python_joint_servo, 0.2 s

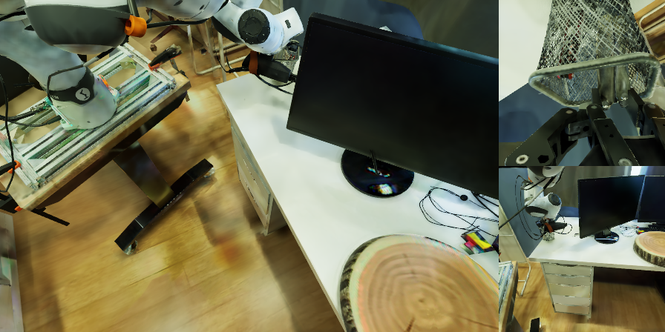R joints -3 56 61 -129 34 183 -106, 561 -263 119, 70 26 -67, -32 95 3, 31. Camera -67 -695 733, 33 31 -89, 67 -74 -1
arm.servo_j([-0.046, 0.983, 1.067, -2.257, 0.591, 3.189, -1.856])
arm.gripper.move(0.031)

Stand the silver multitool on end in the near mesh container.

arm.servo_j([-0.022, 0.995, 1.040, -2.228, 0.567, 3.168, -1.878])
arm.gripper.move(0.000)
